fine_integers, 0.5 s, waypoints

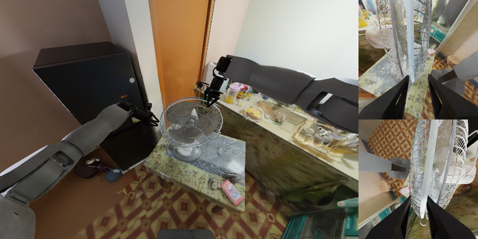R 683 -99 561, -29 31 -91, 96 12 -26, 33. L 659 208 422, -11 -87 -48, -98 3 19, 43. Base. Camera 155 60 949, 71 0 -70, 1 -100 0
68271,-9929,56053,-18357,-19918,-412,3319,65915,20795,42233,15872,-14600,7374,4267,0,0,0

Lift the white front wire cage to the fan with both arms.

68491,-10363,55961,-18530,-19827,-411,0,65647,20877,42308,15767,-14693,7316,4256,0,0,3
